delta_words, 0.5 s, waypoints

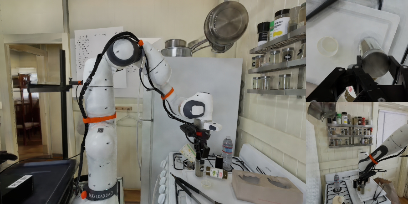R 255 368 745, 0 100 0, -11 0 99, 44. Camera 522, 0 10 99, 100 -3 0

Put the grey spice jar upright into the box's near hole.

R up 23 ccw 1 close 41
